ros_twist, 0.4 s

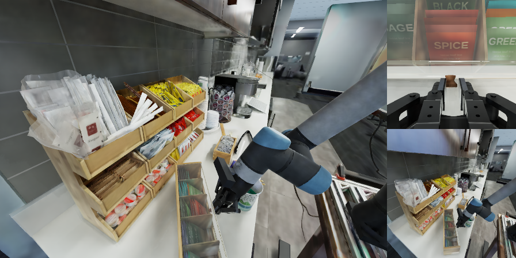R 488 234 56, 34 26 -90, 61 -79 0, 15. Camera 418 536 504, 42 -77 -47, -87 -49 2

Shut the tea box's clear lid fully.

twist: {linear: {x: 0.003, y: 0.001, z: -0.004}, angular: {x: 0.00, y: 0.00, z: 0.00}}
gripper: {position: 0.000}
